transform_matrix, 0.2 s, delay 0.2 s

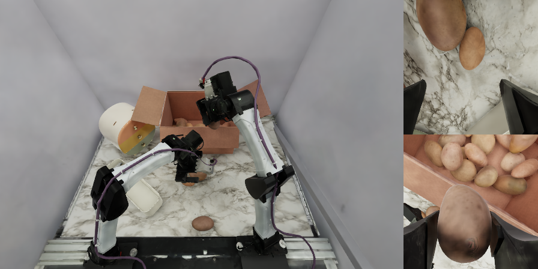R 441 -119 331, 63 32 -71, 46 -89 2, 57. L 299 -5 117, 0 -27 -96, -98 19 -6, 92. Camera -59 -59 851, 62 -3 -78, -5 -100 0
right matrix: 0.621 0.464 0.631 0.441 0.338 -0.886 0.318 -0.119 0.707 0.016 -0.707 0.331; gripper: 0.057
left matrix: -0.194 -0.981 0.004 0.299 -0.946 0.186 -0.267 -0.005 0.261 -0.055 -0.964 0.117; gripper: 0.092

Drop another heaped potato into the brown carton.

right matrix: 0.622 0.467 0.628 0.439 0.344 -0.884 0.316 -0.120 0.703 0.019 -0.711 0.331; gripper: 0.016
left matrix: -0.229 -0.973 -0.040 0.292 -0.948 0.232 -0.216 -0.001 0.219 -0.011 -0.976 0.102
